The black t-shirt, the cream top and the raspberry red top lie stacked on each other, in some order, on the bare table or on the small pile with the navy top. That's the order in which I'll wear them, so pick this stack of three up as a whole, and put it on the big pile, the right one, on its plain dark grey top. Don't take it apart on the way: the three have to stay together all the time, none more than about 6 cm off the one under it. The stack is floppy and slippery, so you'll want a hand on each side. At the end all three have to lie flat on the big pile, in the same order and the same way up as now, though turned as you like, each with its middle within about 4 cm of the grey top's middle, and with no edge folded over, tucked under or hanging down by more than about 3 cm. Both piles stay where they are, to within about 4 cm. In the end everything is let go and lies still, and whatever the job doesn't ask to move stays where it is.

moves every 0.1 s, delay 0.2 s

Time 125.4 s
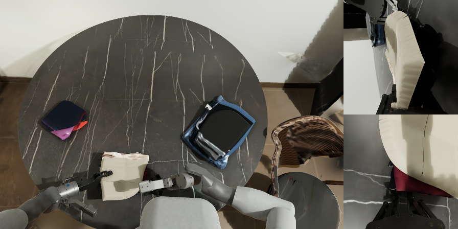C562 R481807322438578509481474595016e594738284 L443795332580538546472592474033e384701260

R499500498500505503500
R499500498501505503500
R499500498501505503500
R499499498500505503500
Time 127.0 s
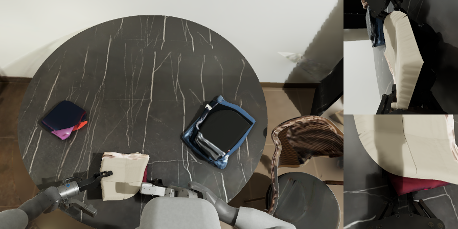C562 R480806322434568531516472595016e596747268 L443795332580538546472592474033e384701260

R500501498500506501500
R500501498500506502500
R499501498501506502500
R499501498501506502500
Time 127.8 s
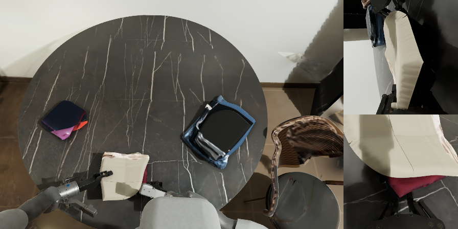C562 R479806322436564542532472590016e594751259 L443795332580538546472592474032e384701260

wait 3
R500501501501503501500
R501501502501506503500
R501502504502509505506
R502503507503512506506
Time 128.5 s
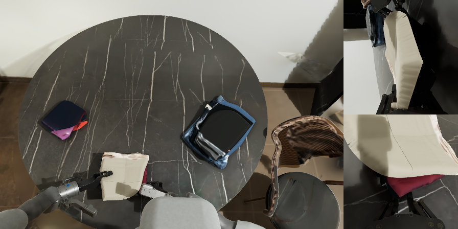C562 R479806322437563545536472589016e593752257 L443795332580538546472592474032e384701260

R504503507505513505516
R506502508507513503513
R505501507509506499519
R504499506510499496512
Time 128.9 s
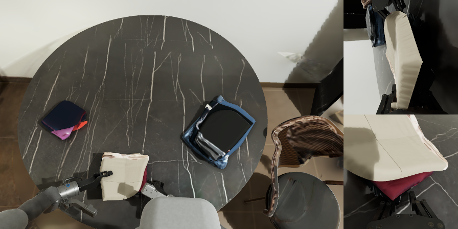C562 R480806325440555558550470581025e591754250 L443795332580538546472592474032e384701260

R503497507511495493518
R503496508512493492512
R503495509512492492518
R503495509512492492512
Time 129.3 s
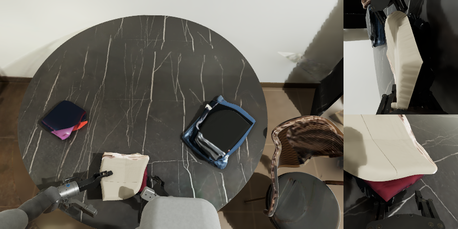C562 R481804328443548566551458575047e590755249 L443795332580538546472592474032e384701260

R501495507512493491509
R499497504511493490500e502497509
R498497502511493490500
R498497502511493491500
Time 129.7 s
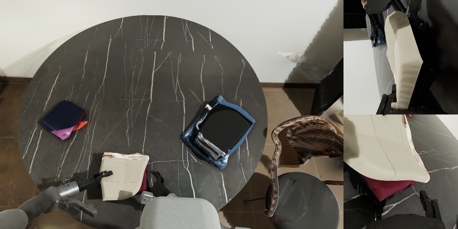C562 R481801331441543568535438570065e593753255 L443795332580538546472592474032e384701260

R498497502511493491505
R498497503511493490505
R497497502511492490505
R497498502510491491500
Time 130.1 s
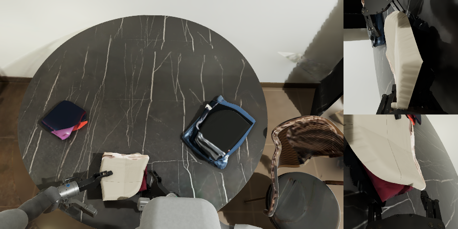C562 R480800331439539569520424562069e594751259 L443795332580538546472592474032e384701260

R497499502510490492500
R496499502509489492500
R499500502505494495500
R499500503505494495500
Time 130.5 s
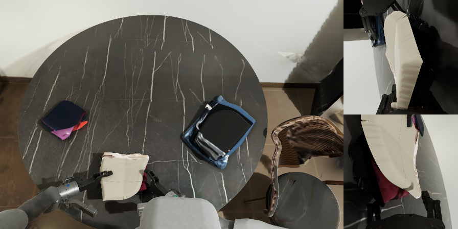C562 R478798331434537565503414552072e595749265 L443795332580538546472592474032e384701260

R497501502507491493500
R498500503506493495500
R499500502506494495500
R497500501508491493500
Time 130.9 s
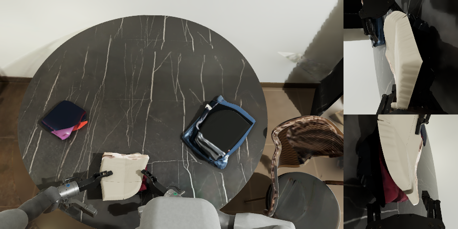C562 R476798331430537561491411545072e596746270 L443795332580538546472592474032e384701260

R498501502506493495500
R501501503502498498500
R502501502
R502500502
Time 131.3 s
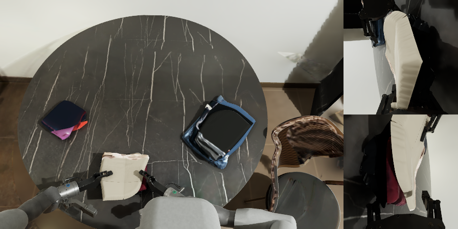C562 R475798331427537557482409537072e596744273 L443795332580538546472592474032e384701260

R502500502
R501500502
hold
hold
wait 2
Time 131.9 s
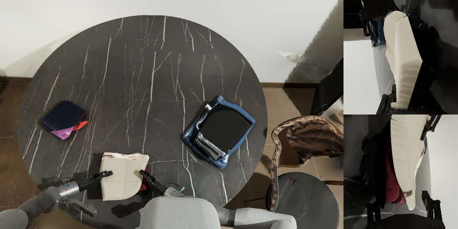C562 R475798331427537557482409537072e597744274 L443795332580538546472592474032e384701260

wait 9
R499500501501498499500
R497500502502495499500
R495500504503492498500
R493500505504490497500
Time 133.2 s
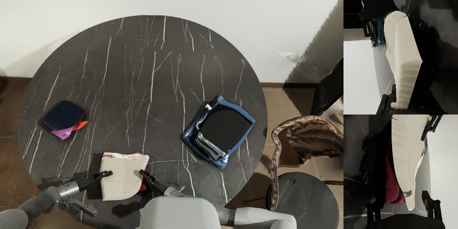C562 R475798332426538556480409536072e596744274 L443795332580538546472592474032e384701260

R492499506504490497500
R491498506504490497500
R491498506504490498500
R492497505504490498500
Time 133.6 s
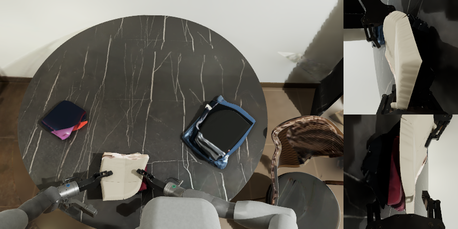C562 R472799333421539548472408528072e596741279 L443795332580538546472592474032e384701260

R494497504503493499500
R495497503503495499500
R495499502502494499500
R495500502502494499500
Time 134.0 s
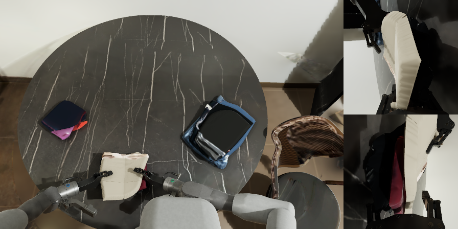C562 R470799335417539540467408521072e594738284 L443795332580538546472592474032e384701260

R496499503502496499500
R496498502502496499500
R495498502502495499500
R496498501501496499500
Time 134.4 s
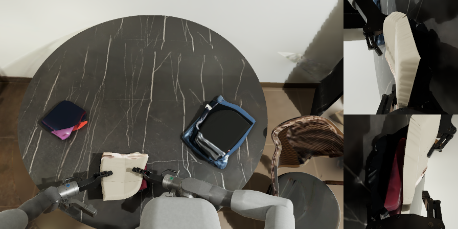C562 R469799335415540535464408516072e593737286 L443795332580538546472592474032e384701260

R497498500
R498498499
R498498499
R498498499
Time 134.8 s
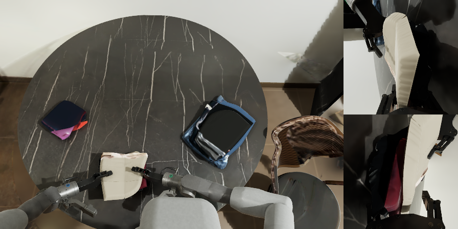C562 R468799336415540533462409514072e592736287 L443795332580538546472592474032e384701260

R498498499
R498499499
R498499499
R500498498500500502494 L500499500502500500500
R501497498501500503494 L501499500503500500500
R501499498500500502490
R502499498500500501488 L500500500502500500500
R502499498500500502488 L500500500503500500500
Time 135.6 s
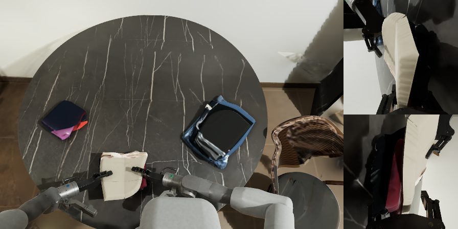C562 R468798336414538533464408513068e592736287 L443795332580537547471593475032e384701260

R502498499500500502489 L500501500503500500500
R502499499500500501493
R503499500500500501488 L499500501503500500500
R503498499501500502489 L498500501504500500500
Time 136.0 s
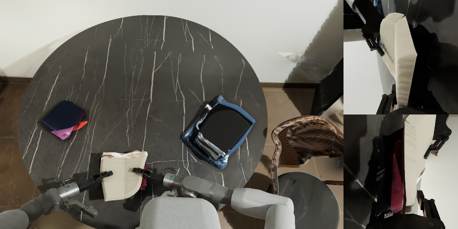C562 R468798335413536533466407513054e593736287 L443795332580536548472593478032e384702260

R503498499501501502493 L498501501504500500500
R503500499 L498501501503500501500
R503499499500500501494 L497500501503499501500
R503498500500500502494 L497500501504499501500
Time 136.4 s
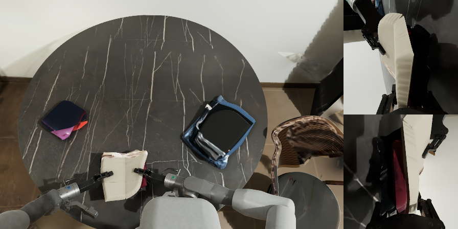C562 R469797335412534534468406512043e594737286 L444795332581533549472594481032e384703260

R503498500500500502493 L497500501504500500500
R504499500500500502488 L497501501503500500500
R504500500500501501488 L497501502
R503501500500501500488 L496501502
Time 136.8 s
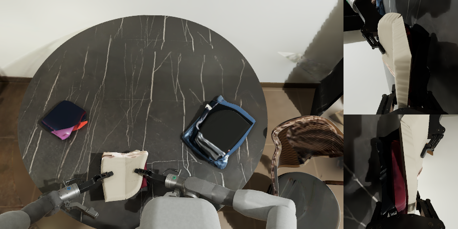C562 R470796335411532533470405512039e594737285 L444795332581531550473595485032e384704260

R502500501500500500488 L496501502
R502500501500500500488 L496500502
R503501501501500500494 L496500502
R503501501501500500494 L496500501
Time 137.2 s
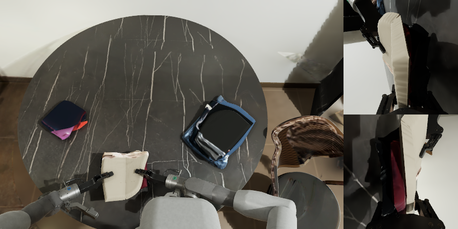C562 R470796335411532534471405512035e595737285 L444795332581531550473595485032e384704260

R502501501500501500494 L496501501
R502502501500501500504 L496501501
R502502501 L496501501
R503502501 L497501501
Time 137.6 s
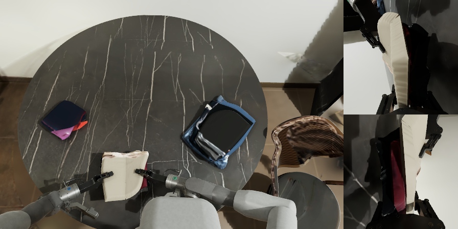C562 R470796335411531534471405512035e595737285 L444795332581530550473595486032e384704260

R503501501 L497501501
R503501502 L497500501
R503502502 L497500501
R502499501 L497498501502499501500
R501497501502500499500 L498496501503499501500
R500493501504500500500 L499492500505500501500
R500490500505501500500 L500489500506500501500
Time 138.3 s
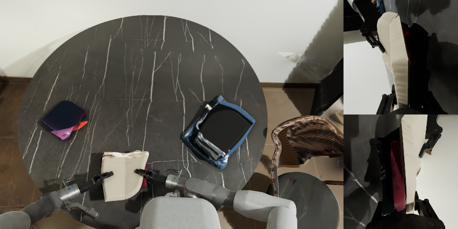C562 R470796335411531534471405511035e595737285 L444794332581530551473595487032e384704260

R500488500506501501500 L500488499506500501500
R500487499506500501500 L501487499506500501500
R499487498505499501500 L503488499505501500500
R499488499504500501500 L503489499504501500500
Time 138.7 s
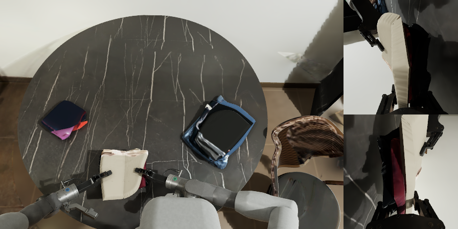C562 R470792335412528537471404504035e596736285 L443791332579528554470595494033e384702259

R499492500 L503493499
R498495499 L503496499
R499497499 L503498499
R499497499 L503498499
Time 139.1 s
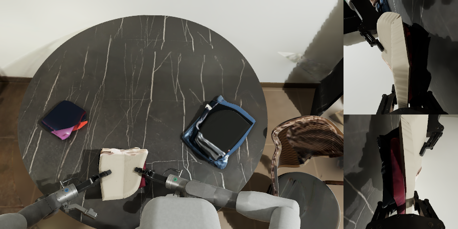C562 R470789335412526539472404500035e597736284 L443788332579526555470595498033e383700258

R499498499 L503498499
R499498499 L503498499
R499498499 L503498499
R499498499 L503499499
R499498499 L502499499
L502499499
L502500499
L502500499
R501497500 L505497501500501499500
R504494501500501500500 L508495503500502499500
R509490503500502500500 L512491505500503499500
R511488504500503500500 L515488507500504500500
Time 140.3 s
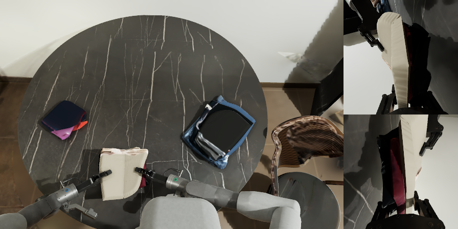C562 R471788335412526539472404500035e598735284 L444787332580526554470595499033e383700258

R516485506500504501500 L519485510501504500500
R519482507500504501500 L522483511501505499500
R517485506500503500500 L519486509500504499500
R513489505500503500500 L516490508
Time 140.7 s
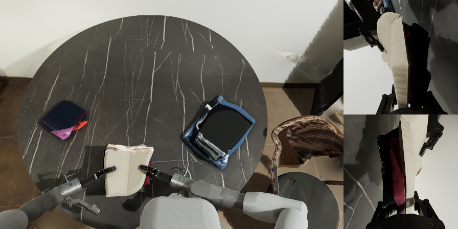C562 R475785337413526542472404501035e602734283 L449783335582526551470595500033e383699258

R511492504 L514492506500502500500
R511492504500502501500 L514492506500503499500
R511491505 L514492507
R508494504500502500500 L511494505
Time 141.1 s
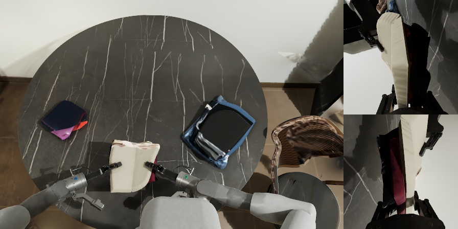C562 R482780339415526546472404502035e608731281 L455779338584526547470595501033e383699259

R508494504 L511494505500502500500
R510494503500502501500 L513494505
R512493505e508498492 L515493507501502499500
R512493505500502500500 L514494507500502499500
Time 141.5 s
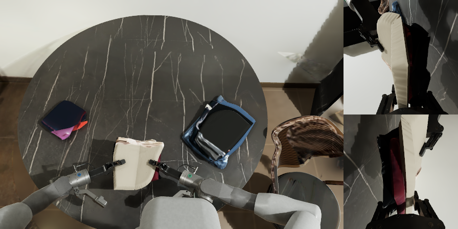C562 R485778340416526548472404503035e610729280 L459777340585526545470595502032e383699260

R512494504500502500500 L514494506500503499500
R508495503 L511495504
R508496504500502500500 L511496505
R510496504 L513496506500502500500
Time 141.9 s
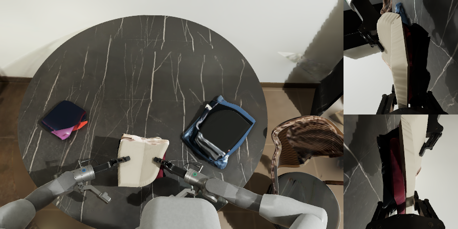C562 R491776342417526550472404503035e614728277 L464774343587525543470595503032e384701261

R512495505500502501500 L515495507
R513495505 L515495507
R513495505499502500500 L515495506500502499500
R508496503 L511496504
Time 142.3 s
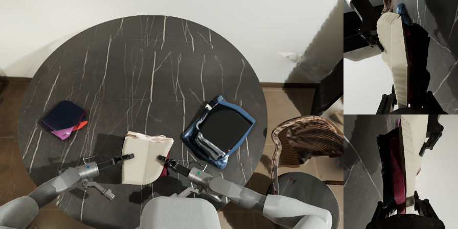C562 R495774344419525552472404504035e616726276 L468773345587526541470595504032e385703263

R508496504 L511496505
R511497505500501501500 L514497506500502500500
R513496506 L516496507
R513497505500502500500 L515497507500502500500
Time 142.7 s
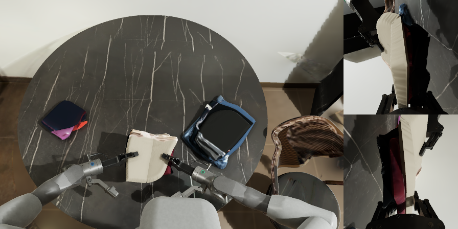C562 R499773345420526553472404505035e619724275 L473772347588526540470595504032e385704265

R513497505 L515497506
R509497504 L511497505
R509497504500501501500 L511498505500501499500
R511498505e504500493 L514498506
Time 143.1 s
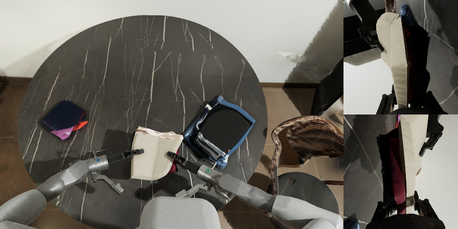C562 R504772347421526555472404505035e621722273 L478771349589526538470595505032e387707267

R513498506500502500500 L516498507500502499500
R513499505 L515498507
R513499505 L515499506500502500500
R509499504 L511499504
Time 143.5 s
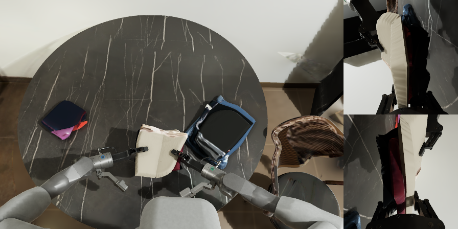C562 R508772349421526556473404506035e622722271 L482771351589526537471595506032e388709270

R509499505500501501500 L511498505
R511499505 L514499506500501499500
R513499506500502500500 L516499507
R513499506 L516499506499502500500
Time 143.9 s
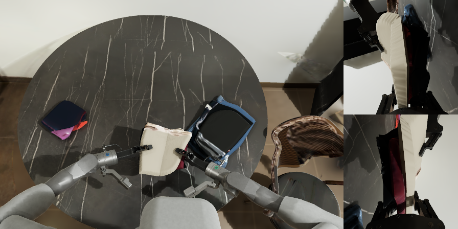C562 R513772351422526557473404506035e624720270 L487771354590526535470595506032e390711272

R513498506 L515498506
R509498504 L511498505
R510498505500501501500 L512498505500501499500
R512499505 L514499506
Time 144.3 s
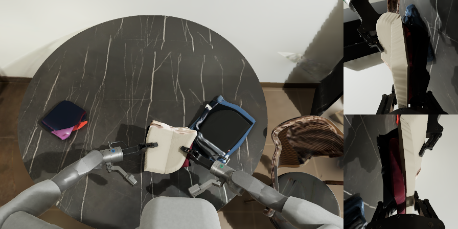C562 R518772353423526558472404506035e626718268 L492771356591526533470595506032e392714276

R513499506500502500500 L515499506500502499500
R513499506 L515499506
R513498506 L516498507
R510498505 L512498505
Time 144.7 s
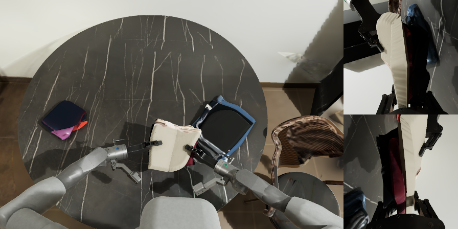C562 R523772354424526560473404507035e627717267 L497771358591526532471595507032e394716278

R510498505500501501500 L512498505
R511499506 L513499505500501500500
R513499506 L515499506
R513499506500501500500e502501494 L516499506500502500500
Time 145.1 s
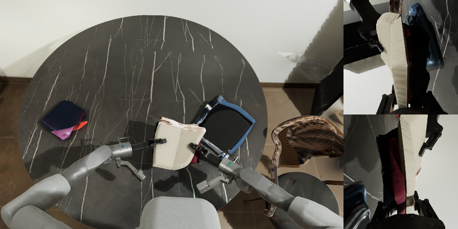C562 R527771356425526560473404507035e628716266 L501770360591526531471595507032e397718281

R514498506e502501494 L516498507
R510499504 L512499504
R510499504500501501500 L511499504
R511500505 L513500505
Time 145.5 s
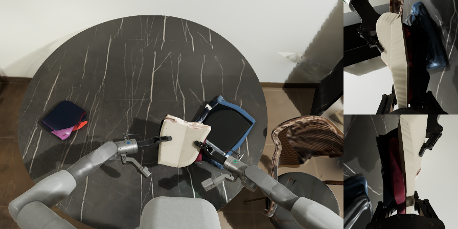C562 R532771359425526561473404507035e629715264 L506770363592526530471595508032e400720285

R514499506 L516499506500501499500
R514499507500501500500 L516499506
R513499507 L515499506
R509499505 L511499504500501500500
